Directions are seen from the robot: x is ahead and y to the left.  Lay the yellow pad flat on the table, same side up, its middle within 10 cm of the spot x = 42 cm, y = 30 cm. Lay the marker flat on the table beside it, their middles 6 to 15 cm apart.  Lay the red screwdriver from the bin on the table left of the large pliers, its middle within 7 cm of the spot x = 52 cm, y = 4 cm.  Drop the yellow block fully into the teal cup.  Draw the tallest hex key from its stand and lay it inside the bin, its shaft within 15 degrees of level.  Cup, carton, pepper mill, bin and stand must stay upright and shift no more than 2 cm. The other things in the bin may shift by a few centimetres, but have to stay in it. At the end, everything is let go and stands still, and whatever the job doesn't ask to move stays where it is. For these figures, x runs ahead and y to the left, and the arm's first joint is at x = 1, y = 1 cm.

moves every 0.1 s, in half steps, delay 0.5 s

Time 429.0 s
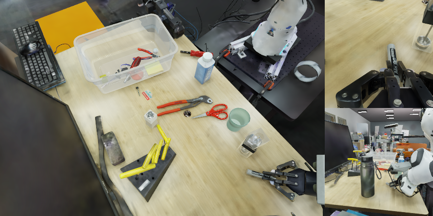C562 R589692284420554526531500595016e632571352

hold
hold
R504498501
R504498501
R504498501
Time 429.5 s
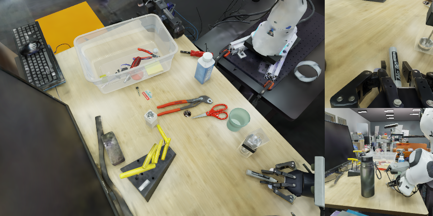C562 R587692283420554527532500595034e631572351

hold
hold
hold
hold
hold
hold
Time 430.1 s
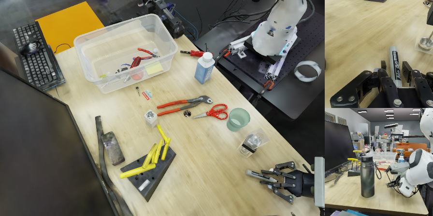C562 R588692283420553527531500595034e631572351

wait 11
R510482506
R520466511501502498500
R527440508501506496540
R532420504498508492540
R514412523495520483540
R498410546493532475540
R484406574491542467531
R477402593490548463521
R478390605489546466512
R482380612489540472500
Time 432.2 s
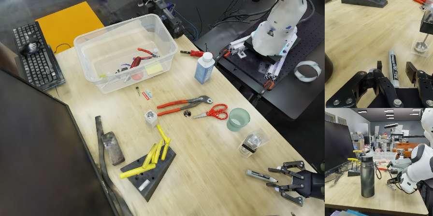C562 R591684281420554528533501594052e631567353

R467390620488532478500
R451404629489526482500
R423436642490524484500
R403464651490522484500
R386488658490520484500
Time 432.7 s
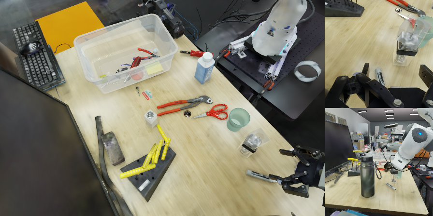C562 R586666291439567542557500582088e623551362

R379502662490520484500
R378508660488518485500
R379510655486516487500
R378508652487514489500
R378508650485512489500
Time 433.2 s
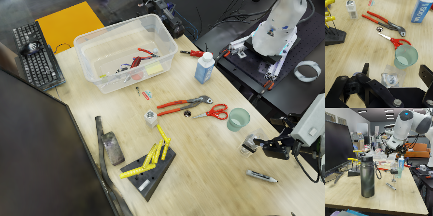C562 R572649313451572548570500572088e616533380

R377508648485512491500
R377506646485512491500
R376506644483512492500
R376506642483512492500
R375508640484512494500
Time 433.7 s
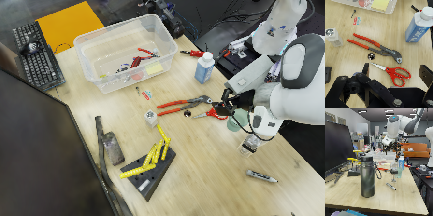C562 R547649342462577552579498561088e610524396

R373510640484512494500
R374518636482512494500
R371524633483512496500
R382542618481510497500
R390558601480510495500
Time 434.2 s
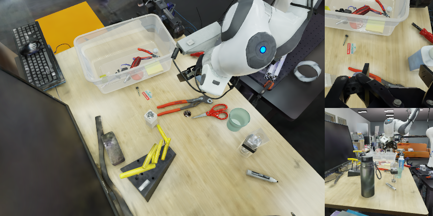C562 R523651371471581551585498553088e605521407

R404584568475512492500
R413600545472512489500
R429594522467510486500
R440582509463510485500
R454550499466506488500
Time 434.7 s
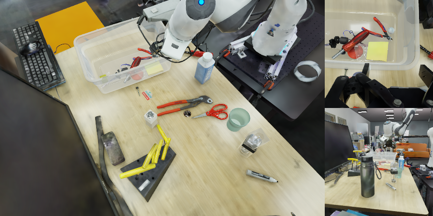C562 R502653398478587545589500545088e598522412

R462522496471504491500
R467506494481502497500
R471498493487500499500
R476500494492500502500
R480502495
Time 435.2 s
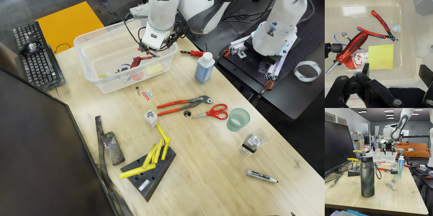C562 R494668407490595528593498537088e587527409

R481502497
R481502499
R479502499
R484502500
R488504501
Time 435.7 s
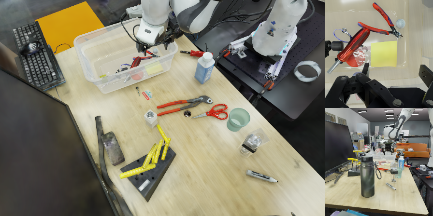C562 R492669406494598519593499536088e584529410

R494506500
R498506499
hold
hold
hold
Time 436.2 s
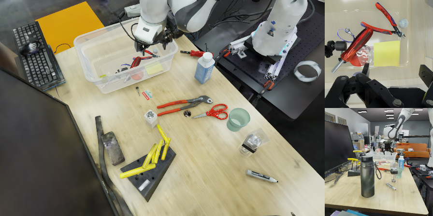C562 R490669406493598517593500536088e583529410

hold
hold
hold
hold
hold
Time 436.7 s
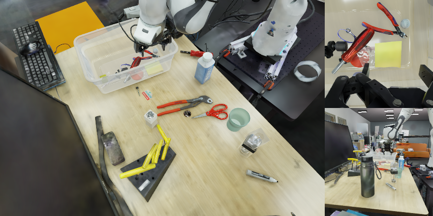C562 R489670406493598518593500536088e582530409

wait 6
R497514503
R491530504499498498500
R482562511
R474594519
R471610524
R474614525500496500500
R478602520
R484588517
R484570510
R485558506
R491544506
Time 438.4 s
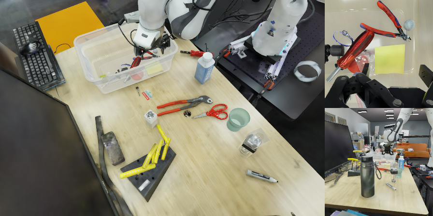C562 R488679409493598517593500536088e576534408

R498536509502498499500
R500526506
R499518504
R499514502
R499514502
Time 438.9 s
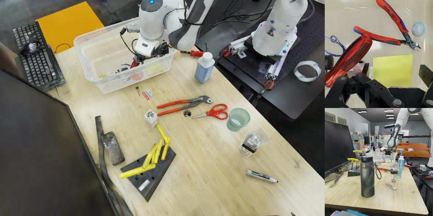C562 R487692412493598517593500537088e567542406

R499514502
R499514502
R499512502
R499510502
R499506502502500499460
R500502500500500500460
R498498501500500500460
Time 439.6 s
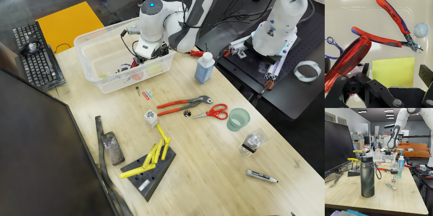C562 R487695413493598517593500537088e566543405

R498496499500500500460
R498496499500500500460
R498496499500500500460
hold
hold
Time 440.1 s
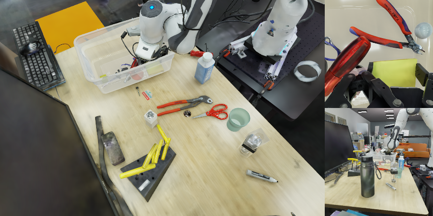C562 R487697413494598518593499537075e564545405

hold
hold
hold
hold
hold
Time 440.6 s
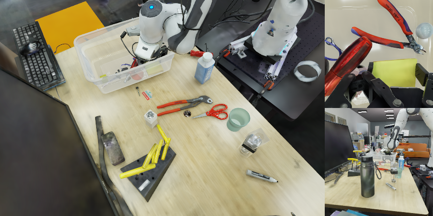C562 R486697413493598518593500537075e565544405

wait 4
R509484502
R515470502504500499490
R513454501
R511440501
R502430501509502502490
R495426505513504503490
R496424509519508503490
R498426507522510505490
R501426510529512507490
R505428511534512510490
R514428513538514511490
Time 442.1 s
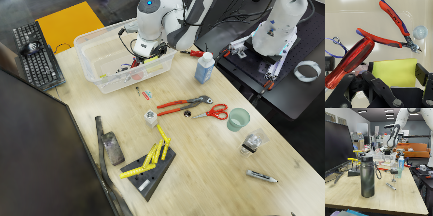C562 R486690413494598520592498538075e568541404

R518426512540516512490
R525414510538518513490
R532402510537520513490
R543392507523524510490
R553386507511524510490
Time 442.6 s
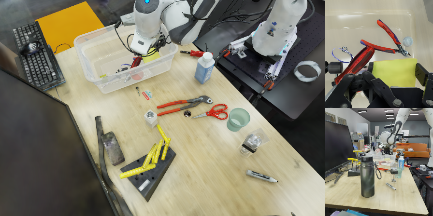C562 R485678415493593536594494534075e575537400

R569396496496528507490
R585406486485528506490
R613432465477532506490
R634454444473534507490
R655478420471534508490
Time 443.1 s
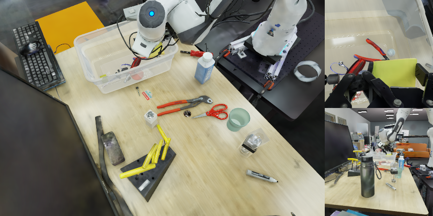C562 R490663416494582557597491523075e585533397

R668496400473536507490
R673508387473536509490
R674512382478536510490
R668514384480534509490
R665516389482534509490
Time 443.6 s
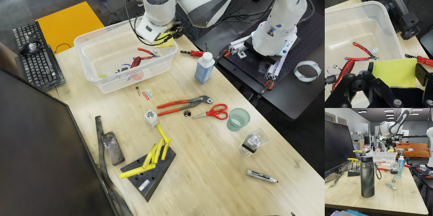C562 R503649412502585553600494506075e596524409

R660518392482534509490
R657520395484534508490
R654522392486534508490
R651526390486536510490
R652530386486538510490
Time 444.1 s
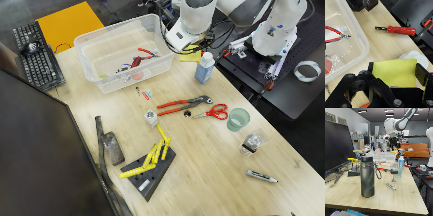C562 R531650392507591541599498487075e606519421

R654534384488538509490
R655534381488538509490
R653536382490540509490
R651540380492540508490
R647544381492540508490
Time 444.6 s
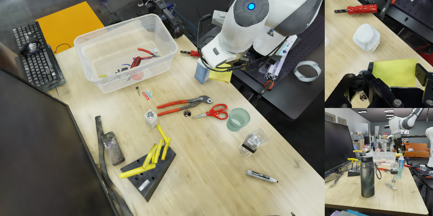C562 R558653371510594534595501470075e611518424

R641548374494542508490
R635550368493542506490
R612556357493540506490
R590564353495538505490
R558582351495538503490
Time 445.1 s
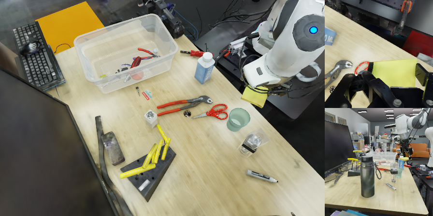C562 R587657349512596525587502451075e615518419

R537598350497538503490
R520616363496536501490
R514626372496532499490
R510628404498524499490
R507624432500516500490
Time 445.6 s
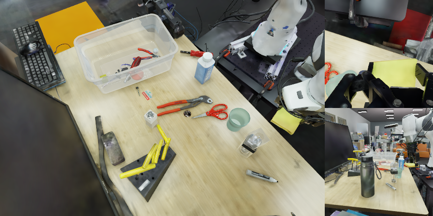C562 R610663326514598516575500434075e617521404

R503608458500512500490
R501592473500510500490
R499570488501508502490
R495552497501506504490
R496534499499506504490
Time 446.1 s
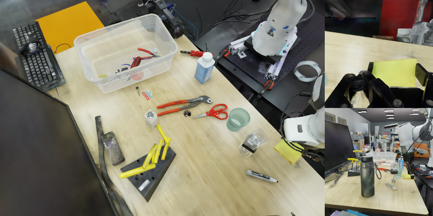C562 R615680306517598511564498423075e618532382

R497520497499506502490
R498512494499506502490
R498510494499506502490
R498510494499506502514
R499510496499506502514
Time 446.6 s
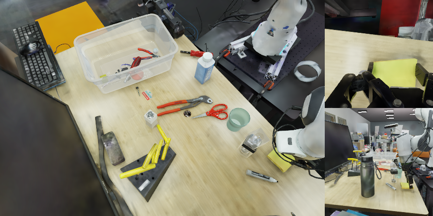C562 R615694304516598513562500421075e618540371

R499510496499506502514
R501508498499504502506
R502506499
R502504501
hold
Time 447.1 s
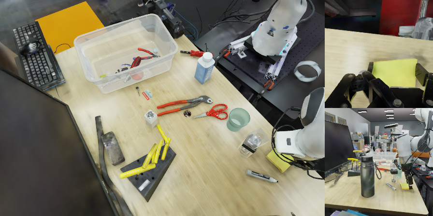C562 R614695303516598512561500421078e617541370

hold
hold
hold
hold
hold
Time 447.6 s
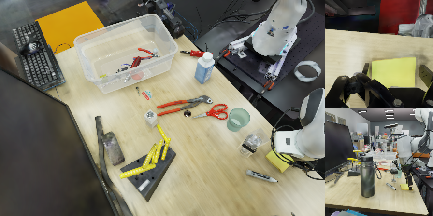C562 R614696303515598511560500420088e618541370

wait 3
R498480507502500501500
R495462514503498503500
R493428514502498501460
R492398519500496500460
R474374550500494500462
R456362584501490502473
R428374620502486501483
R411388641502482501494
R391408652503478497500
R377424654503476495500
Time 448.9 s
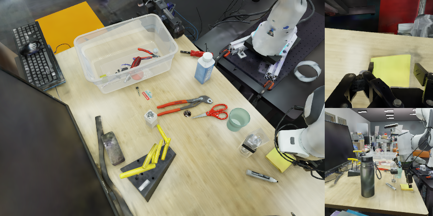C562 R614690302515598510560499420068e618538374

R366438644503476495500
R362446635502476493500
R355452627502476493500
R351454619502478491500
R344456617502478491500
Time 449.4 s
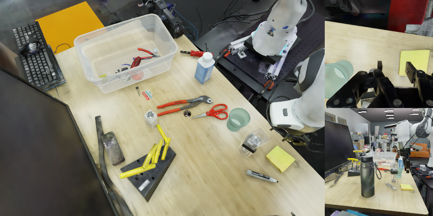C562 R599672318512599512565501424046e615525393

R343458613502478491500
R340458610502476493500
R337456604502476493500
R335456603502476493500
R332458602503478495500
